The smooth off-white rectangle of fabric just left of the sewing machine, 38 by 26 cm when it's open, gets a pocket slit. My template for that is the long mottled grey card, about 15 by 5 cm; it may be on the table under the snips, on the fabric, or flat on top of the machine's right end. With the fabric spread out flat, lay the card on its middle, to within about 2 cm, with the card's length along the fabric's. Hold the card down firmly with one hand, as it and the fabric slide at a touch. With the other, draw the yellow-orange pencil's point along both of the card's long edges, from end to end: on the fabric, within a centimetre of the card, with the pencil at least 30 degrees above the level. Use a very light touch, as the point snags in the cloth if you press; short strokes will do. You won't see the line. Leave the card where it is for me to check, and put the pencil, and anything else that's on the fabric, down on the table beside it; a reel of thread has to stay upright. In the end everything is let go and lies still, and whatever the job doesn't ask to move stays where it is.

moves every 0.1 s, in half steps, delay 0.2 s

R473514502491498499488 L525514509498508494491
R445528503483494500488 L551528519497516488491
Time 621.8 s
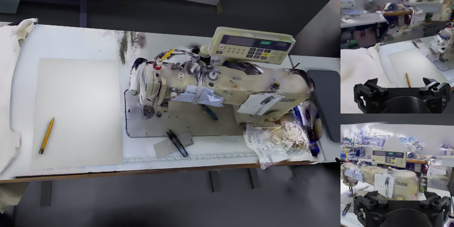C562 R655642308451524584586500550103e641660179 L435644281520557580597499476104e458615141

R430532502482492499492e524460462 L563534522496520484494e457454517
R455520501488494498500e530452458 L538522515496514491500e465444510
R451526496485494500488 L536530509494514491491
R441532502482494499488 L550532517495516487491
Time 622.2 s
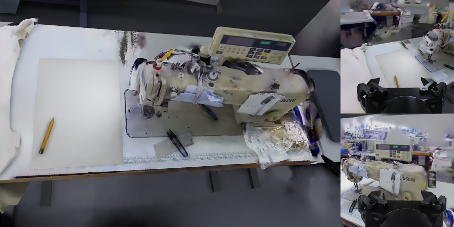C562 R646647309449532580585505552092e643656175 L444649285533556576594491466096e452611144

R428532503482492499491e535466486 L562536520494520485494e452470536
R453518502488494498500e538458483 L538520515499512492500e465466525
R452524498485494500488 L534528510496512491491
R442532500481494501489 L552532516495518487491
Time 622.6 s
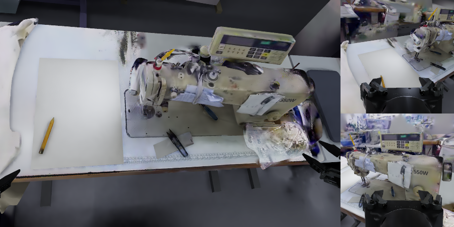C562 R636652309447541574583511554081e649649172 L454654288546555570588483456088e444605150

R427532501482490499492e559450502 L559536519495520487494
R453518502488494498500e561440495 L536522514496512491500
R453526495487494499488 L536522514496512491491
R442532500483494500488 L551528519497516488491
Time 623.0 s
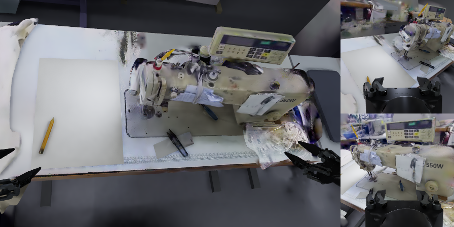C562 R625658310444549567581517556070e658642173 L464660291558553562581475447080e436603158

R428534497478490500492e598404540 L562532520497520486494
R455526494486492497500e572424534 L536522514496512491500e467486552
R455528496486494497488 L533522513497512497494
R443534503483494500488 L545532516497516499494
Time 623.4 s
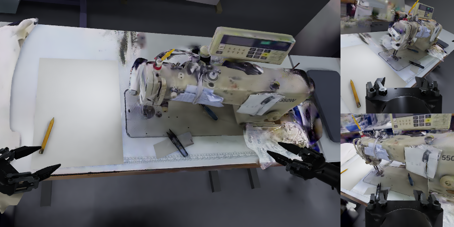C562 R614663311442556559579523556059e673628178 L475665295569549554572467438072e428601169

R430534502480490499491 L558534520497518499500
R457524500487494499500e551446568 L533522513497510499500
R462526502493496492500 L530520511499508509500
R450536509494498485500 L539528517500510517500
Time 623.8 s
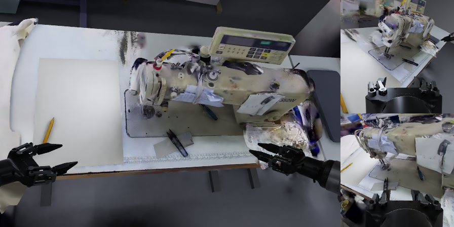C562 R603669312440563550577529557047e685618192 L484671298575549545564465432066e422598182

R432534508493496483500e547432634 L558526516499514520500
R453520502496496489500e535426604 L538516509499510513500
R460526501495494487500 L539514510501510513500
R448536510493498483500 L542526518501512519500
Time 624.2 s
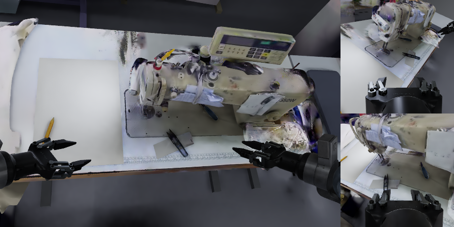C562 R594675314446570547579524556047e692606214 L491676302572557540563472428066e419596192

R443538514494496479500 L557526514501516519500
R467530503496494484500 L537518507501510513500
R467532504496494484500e441442621 L537520507499510513500
R455538516493500483500 L542530513499512520500
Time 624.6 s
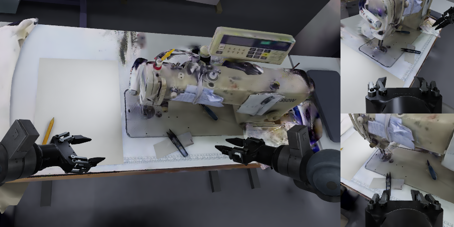C562 R583681317453577543581518556047e689579251 L500681305567565536560480422066e417593204

R438536518495496483500 L555528514499514520500
R463526510496496489500 L535520507499508513500
R462526513496498489500 L535518507501510513500
R454536519495500483500 L544526513500512517500
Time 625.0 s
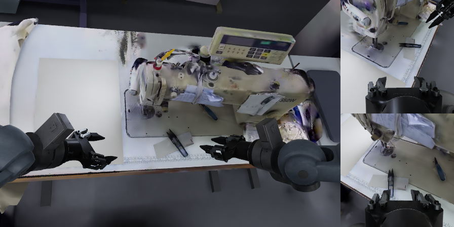C562 R574688319461584539581511557047e674570277 L508686308561573531556488418066e417590219

R444532520498496484500 L550524512500512517500
R461524516497498488500 L536518509499510513500
R475524512497500493500 L529516508498508512500
R482528509498500494500 L524516512500506511500
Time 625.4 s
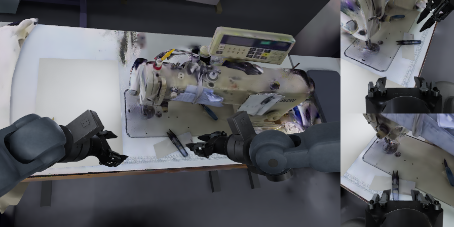C562 R565694321470589536581504558047e658570292 L516691311554580526551494414066e419588233

R486528508 L525516507501506508500
R488522507499500496500 L520512507501506508500e521480548
R491516506 L515510505499504507500e520476544
R491512506 L509506507500504506500
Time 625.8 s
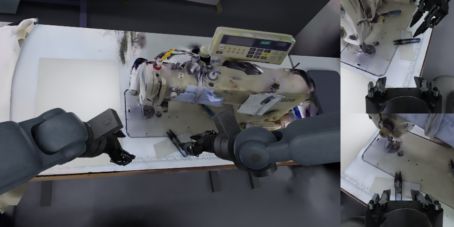C562 R562699323473590534581502558047e651572298 L521694312550584524547498412066e423587243

R494512502501500497500 L507506506
R494510502 L506506504500502504500
R493510503499500498500 L508506503e515480526
R493510505 L510504504501502504500e517476527
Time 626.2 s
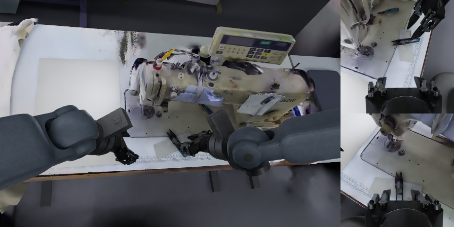C562 R560702323475591534581501559047e647574300 L523695313547585523545499411066e426583250

R495508504 L505504507
R498506501 L503502503
hold
hold
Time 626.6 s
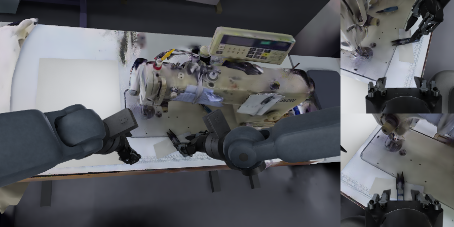C562 R559703324475591534581500559047e645575301 L525696314545586523544501410066e429581254

hold
R500504504
R499508507
R500508504
R499508503
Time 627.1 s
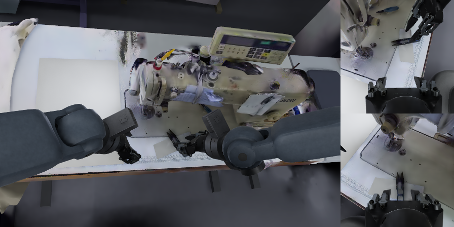C562 R559704324476591534581500558047e645575301 L525696314545586523544501410066e429581254

R499510503
R501510502
R502510499
R502512499
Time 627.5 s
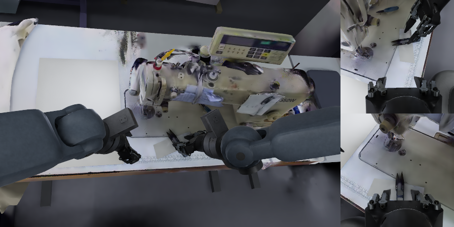C562 R559705325476591534581500558047e644576302 L525696314545586523544501410066e429581254

R502512499
R502510499
R501510497
R500512500
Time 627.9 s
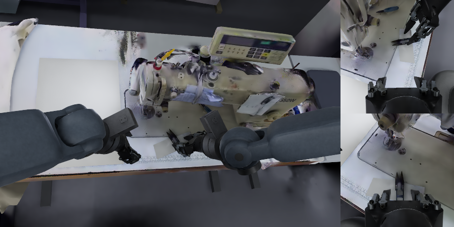C562 R559707325476591534581500558047e644577302 L525696314545586523544501410066e429581254

R502512499
R502512499
R501512497
R502512499
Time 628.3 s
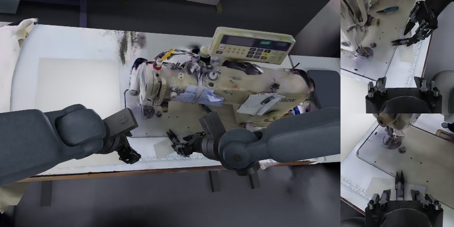C562 R559709325476591534581500558047e643579303 L525696314545586523544501410066e429581254

R502510499
R500500500
R500500500
hold
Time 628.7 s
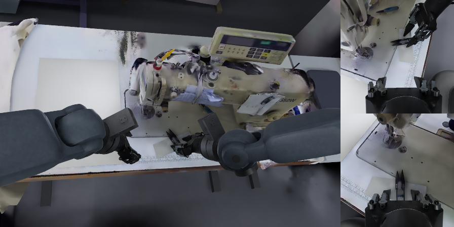C562 R559710325475591534581500558047e643580303 L525696314545586523544501410066e429581254

hold
hold
R502498499500500500464
R502496499499500498464
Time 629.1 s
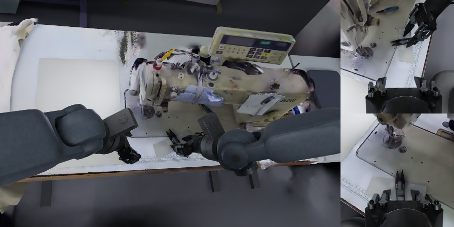C562 R558710325475591534581500558047e643579303 L525696314545586523544501410066e429581254

R501498497499500498475
R499498498500498500491
R499498498500498500491
R500500500500500500491
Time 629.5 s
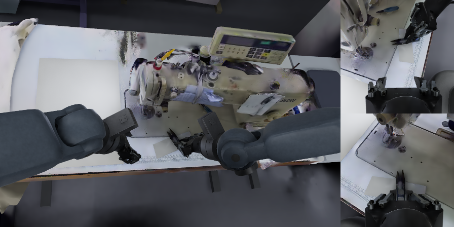C562 R559710325476591534581500558021e642579303 L525696314545586523544501410066e429581254

R500490500
R500480500
R500462500
R499450498
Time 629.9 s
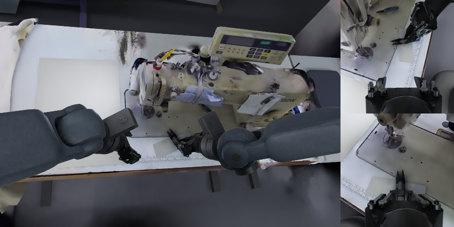C562 R559709325476591534581500558021e643578303 L525696314545586523544501410066e429581254

R497466499
R497488499
hold
hold
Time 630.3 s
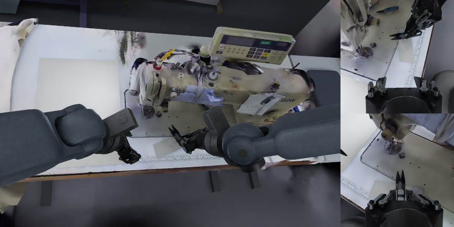C562 R558702325476591534581500559021e645573301 L525696314545586523544501410066e429581255

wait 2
R530500499500492500490 L509502501
R559500496500484500490 L516504502
R578500495499484498490 L521502504
R545500495500490500490 L512500504e517482521
R544500497500492500490 L512500504e518480523
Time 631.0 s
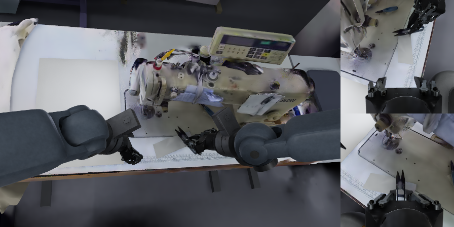C562 R566702325473591532576500565021e652572297 L527697314545586523544500410066e430581256

R557500492500484500490 L514500507
R576500495500484500490 L518502508
R546500497500492500490 L510500504
R545504499500492500490 L514500503e516488519
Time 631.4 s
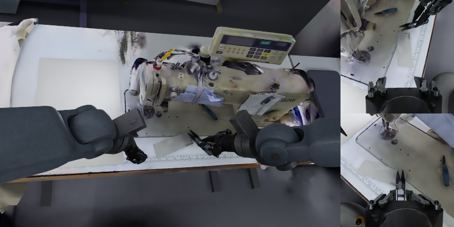C562 R578702323470591529569500572021e662569289 L530698315545586522544500410066e433579261

R557510497500484500490 L522502506e524488527
R560512500499490498490e540508460 L518502508
R535524506e522520485 L518502508
R520540507 L526504507
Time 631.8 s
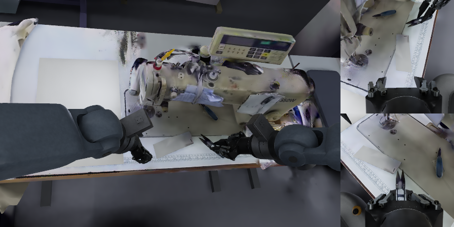C562 R588703322468591526562500578021e669568282 L534698316545586522544500410066e436578265

R510536504 L531504507
R503524503 L531504507e527496530
R499510503500500500520 L529504508e530494531
R500502504502500499520 L527504509
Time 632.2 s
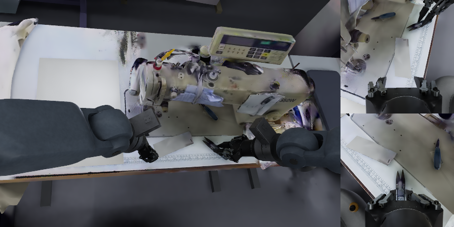C562 R592709322468591525562500579021e671572281 L539699317545586522544500410066e440579269

R499498507502500499519 L528504510
R498500505500500500508 L531504507
R497480503 L525510507
R499462503 L519514505
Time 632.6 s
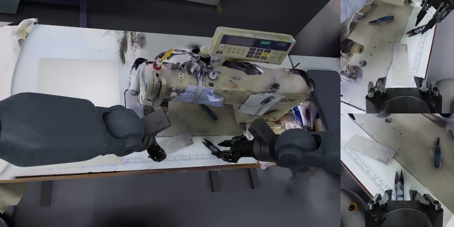C562 R592710322468591525562500578041e671572281 L545701318545586523544501410066e445579275

R500456496 L510514503
R504464488 L505510502e513498510
R504470488 L501508502e512494508
R503474490 L499506503
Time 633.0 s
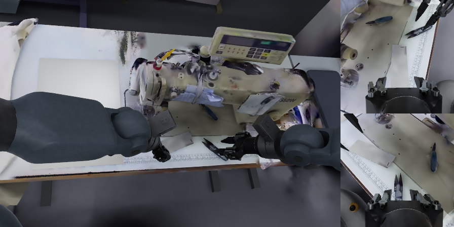C562 R592703322468591526562500578042e673569278 L549703319545586522544500410066e448581278

R501480493 L498502505
R501484493 L499502503
R502488495 L500504500
R502490495
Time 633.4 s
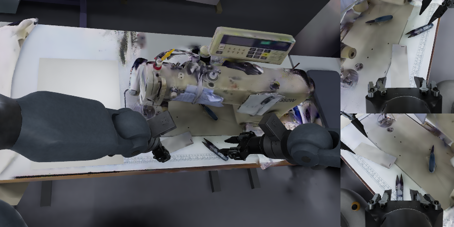C562 R593698321468591526562500578042e676567273 L549705319545586523544501410066e449580279

R502490495 L500502500
R500490494 L501504502
R500490496 L500504500
R500494496
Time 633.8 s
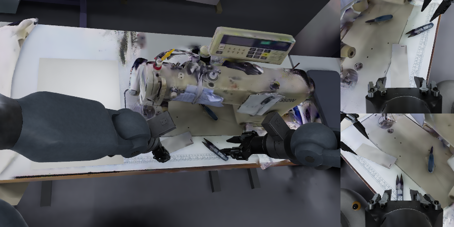C562 R593696320468591526562500578042e677566271 L549705319545586523544500410066e450581279

Re493486503
Re491488506
hold
hold
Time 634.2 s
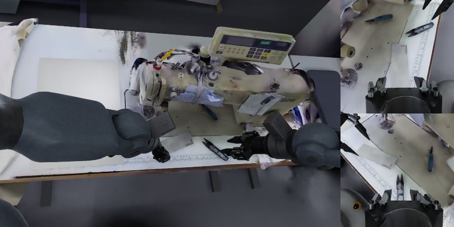C562 R594695320468591526562500578042e677565271 L549706319545586523544501410066e450581279

hold
L501504502
L503508503
L503508503
L503508501
L503508501
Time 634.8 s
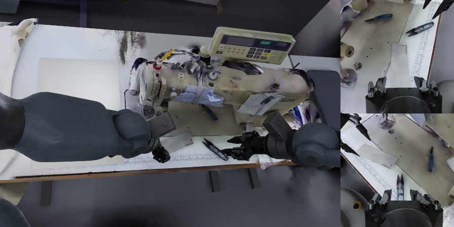C562 R593695320468591525562500578042e676564271 L549707319545586523544500410066e450582280

L501510502
L499510503
L498510501
L500510500
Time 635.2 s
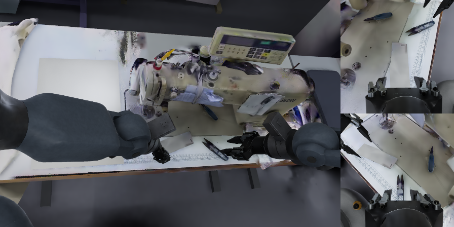C562 R593695320468591525562500578042e676564271 L549708319545586523544501410066e451583280

L501510502
L501510502
L501510502
L500510500
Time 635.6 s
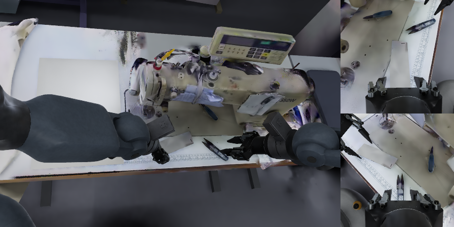C562 R593695320468591525562500578042e676564271 L549710319545586523544500410066e451584281

L498510501
L500500500
L500500500
L500500500
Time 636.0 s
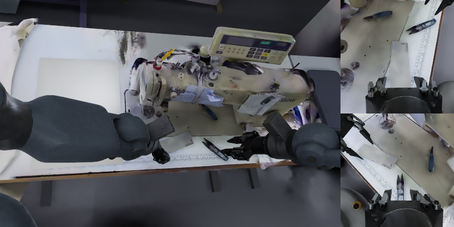C562 R593695320468591525562500578042e676564271 L550711320546586523544501410066e452585281

L497498499
L497496499
L497496499
hold
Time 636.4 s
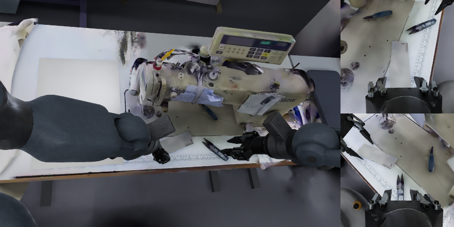C562 R593695320468591525562500578042e676564271 L550711320546586523544501410066e452585281

hold
L498498501500500500475
L500498500500502500475
L500498500500502500483
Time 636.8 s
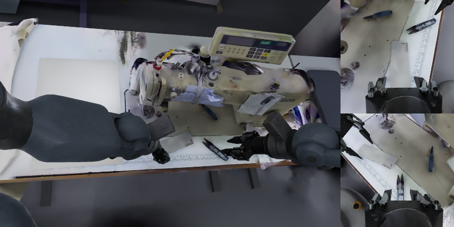C562 R593695320468591525562500578042e676564271 L550711320545586523544501410063e452584281

L499500503500500500494
L501500502500500500494
L500500500500500500494
L500490500500500500504
L500478500
L502458499
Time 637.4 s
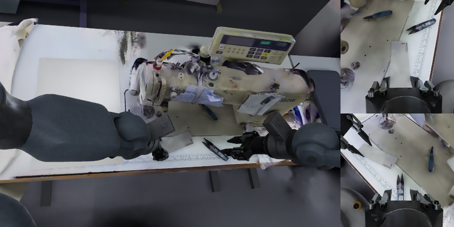C562 R593695320468591525562500578042e676564271 L549710320545586523543501410048e451584281

L504444500
L504462500
L504486499
L501498497
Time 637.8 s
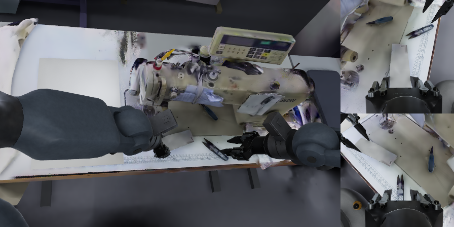C562 R593695320468591525562500578042e676564271 L549703320545586523544501410048e450579279

hold
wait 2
R484498498501504504494 L472496494499496498500
R465496494500508506494 L442494489501494497500
R457494489499508507500 L428494488502492499500
